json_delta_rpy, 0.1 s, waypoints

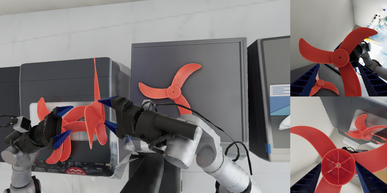R 434 10 370, 25 90 -36, -86 4 -51, 77. L 406 124 383, 46 -85 26, -83 -30 47, 89. Camera 453 -238 894, 6 20 -98, 2 -98 -20

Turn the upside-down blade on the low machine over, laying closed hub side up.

{"right": {"position": {"x": -2.1, "y": 6.0, "z": 4.0}, "rotation": {"roll": 1.8, "pitch": 2.7, "yaw": -1.4}, "grip": 0.35}, "left": {"position": {"x": 2.2, "y": -12.0, "z": 2.0}, "rotation": {"roll": -1.5, "pitch": -0.3, "yaw": -0.9}}}
